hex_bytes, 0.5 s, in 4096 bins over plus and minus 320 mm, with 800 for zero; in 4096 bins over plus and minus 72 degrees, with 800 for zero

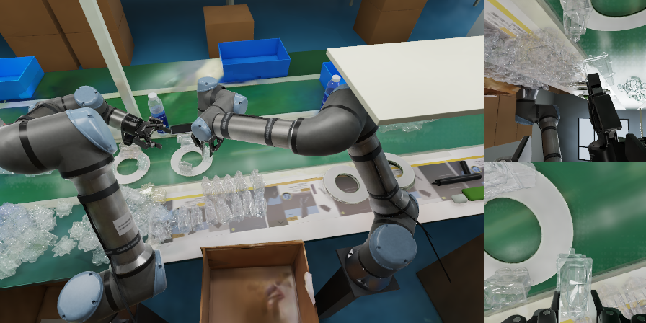R -149 843 738, -8 97 -21, 97 4 -22, 30. L -303 753 732, 91 34 -22, 22 3 97, 87. Camera 960, 0 77 63, 100 0 0

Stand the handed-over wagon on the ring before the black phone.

8267CA84F7EF872814FFD800800800800800800000
